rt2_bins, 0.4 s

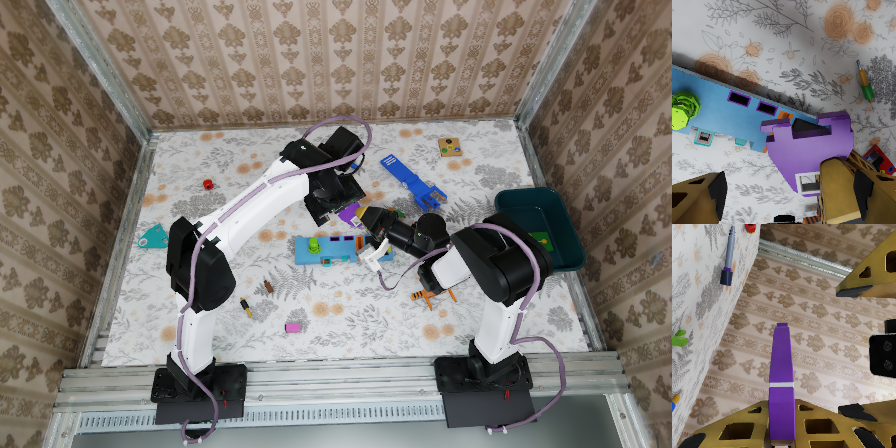R 343 -58 139, 59 81 -4, -22 21 95, 8. L 338 -12 174, 22 -21 -95, 43 -86 28, 67. Camera -138 -9 939, 49 1 -87, -3 -100 -2

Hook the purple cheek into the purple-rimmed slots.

0 125 118 104 109 176 101 255 113 154 130 138 97 81 74
